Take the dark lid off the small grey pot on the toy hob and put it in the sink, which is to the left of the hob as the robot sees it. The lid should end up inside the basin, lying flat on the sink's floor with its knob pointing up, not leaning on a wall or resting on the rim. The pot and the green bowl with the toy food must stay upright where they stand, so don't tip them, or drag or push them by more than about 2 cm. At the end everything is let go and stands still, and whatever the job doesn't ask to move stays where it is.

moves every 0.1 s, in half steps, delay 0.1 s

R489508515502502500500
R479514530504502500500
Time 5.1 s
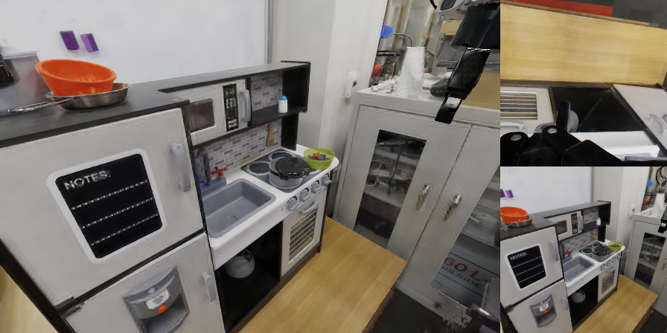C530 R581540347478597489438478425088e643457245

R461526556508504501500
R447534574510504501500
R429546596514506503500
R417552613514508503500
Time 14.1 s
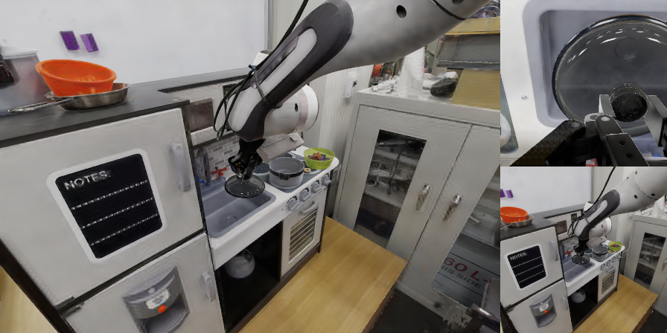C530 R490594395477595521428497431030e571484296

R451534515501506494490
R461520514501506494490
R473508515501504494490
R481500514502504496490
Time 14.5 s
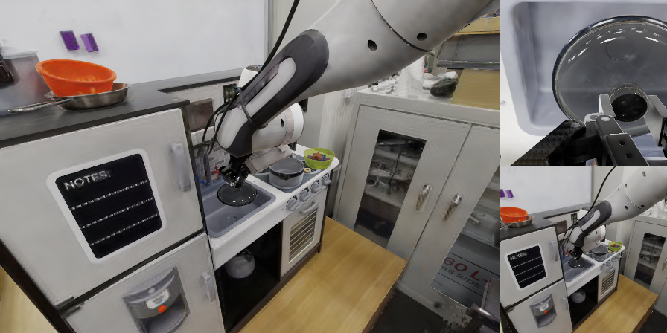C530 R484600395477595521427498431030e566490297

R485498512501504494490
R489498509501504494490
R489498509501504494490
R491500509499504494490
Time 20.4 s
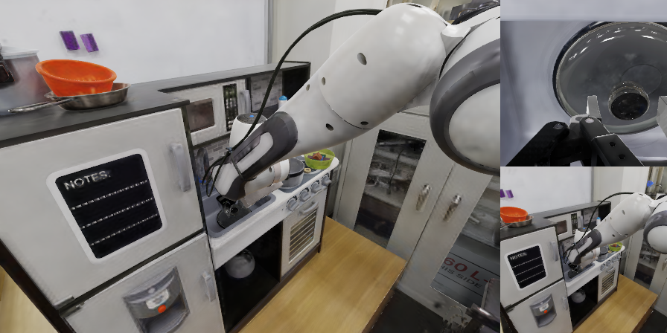C530 R480626399480595522427500432048e560510304

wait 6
R504486496
R507472491
R513448485500500500511
R518426478498500500511
R525400469498500498525
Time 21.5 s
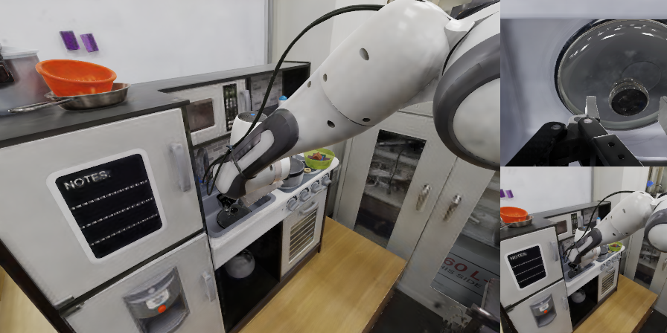C530 R480624399479595523426500433055e560508304

R532382463498500498516
R538378456498498496527
R541382452495498494518
R541402452495498494510
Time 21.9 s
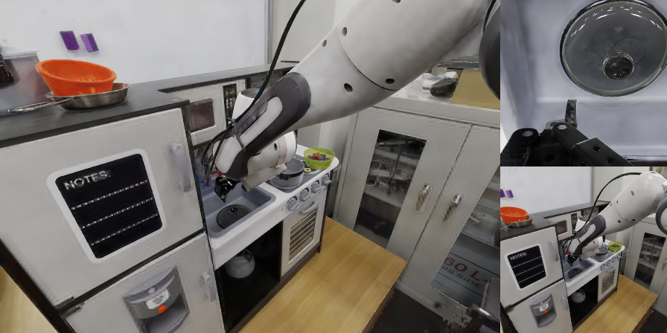C530 R482609397478594524426499433082e563497300

R540418456495498492500
R537444464495498492500
R531462473497498492500
R524478480497498492500
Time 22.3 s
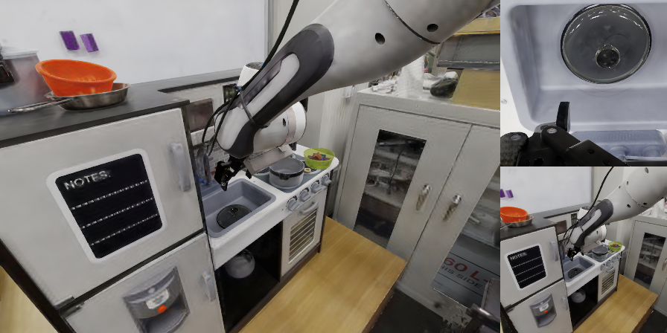C530 R485597393477595523426498433088e567488295

R521490486499498492500
R515494488499498492500
R513494491499498492500
R511492493499498494500
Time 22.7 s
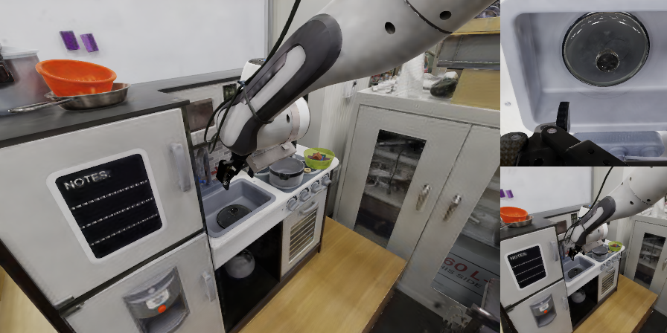C530 R486596392478595523426498433088e568486294

R511490493499498494500
R509490493
R507492493
R504496496
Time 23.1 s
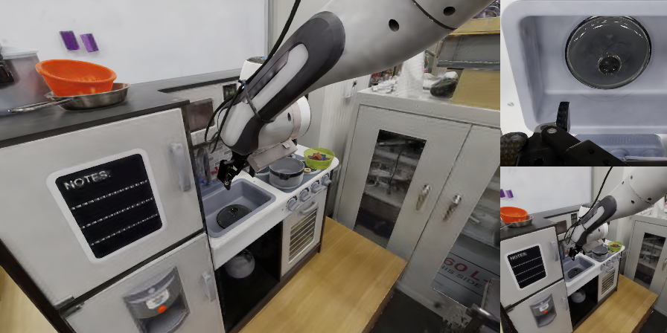C530 R487595391480595522426500432088e568485294

hold
hold
hold
hold
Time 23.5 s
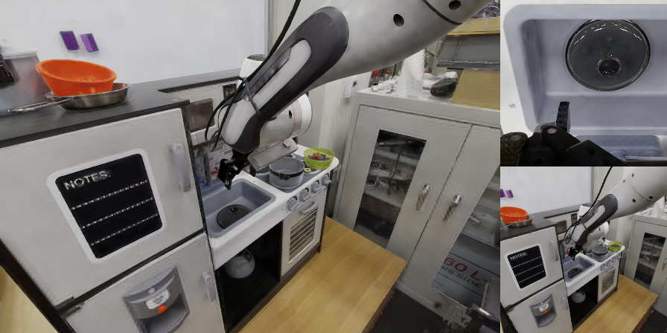C530 R488595391480596522426500433088e569484294

R496502502
R496502502
R496502502
R496500502
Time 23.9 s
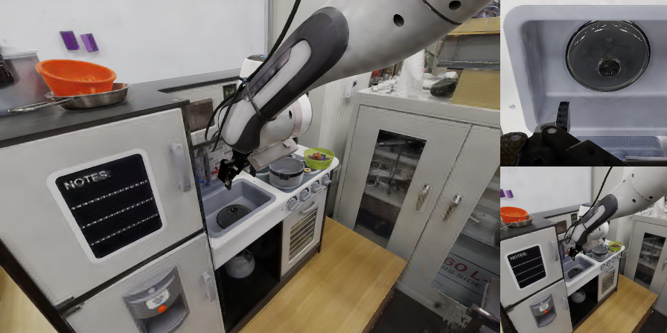C530 R488595390480596522426500433088e569484294

R496500502
R496500502
R498502502
R498500504
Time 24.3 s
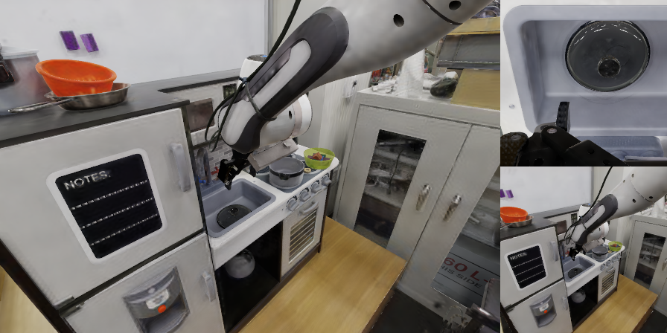C530 R488595390480596522426500433088e569484294

R498500504
R498500504
R498500504
R498500504
